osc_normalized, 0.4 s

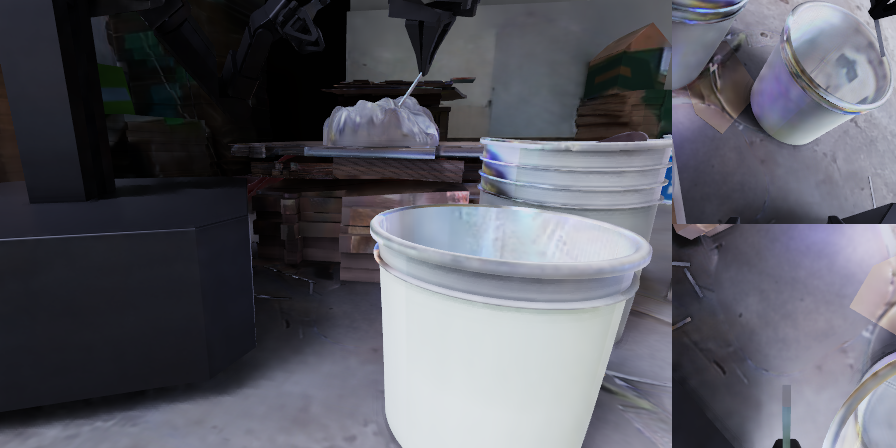R 444 -249 451, 12 42 -90, 69 -69 -23, 0. L 362 115 565, 39 -76 -52, -63 -63 45, 28. Camera 191 -735 352, 24 94 -24, 97 -25 0

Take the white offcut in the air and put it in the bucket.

[-0.006, -0.241, -0.167, -0.200, -0.020, 0.214, 1.00, -0.046, 0.163, 0.041, -0.005, 0.000, -0.015, 0.40]
